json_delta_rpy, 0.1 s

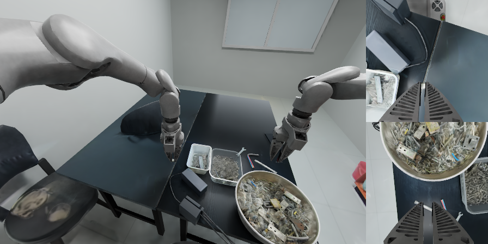R 499 -401 137, 0 0 -100, 35 94 1, 21. L 532 71 91, 0 0 -100, 4 100 1, 10. Base. Camera 52 23 669, 81 0 -59, 0 -100 0

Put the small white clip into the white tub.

{"right": {"grip": 0.18}, "left": {"position": {"x": -0.2, "y": -1.0, "z": 0.8}, "grip": 0.05}}
